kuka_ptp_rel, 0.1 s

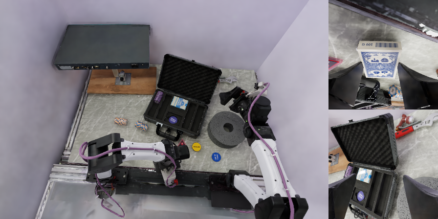R joints 1 60 47 -7 -8 28, 356 -259 260, 93 16 -33, -2 -88 -48, 87. L joints -75 101 61 -51 0 84, 110 33 37, 0 1 -100, -36 93 1, 64. Camera -86 30 956, 46 1 -89, 6 -100 2

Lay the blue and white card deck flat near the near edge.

L: PTP_REL {A1 0.04, A2 0.54, A3 -0.22, A4 0.02, A5 0.11, A6 0.04}
L: GRIP(50.9)
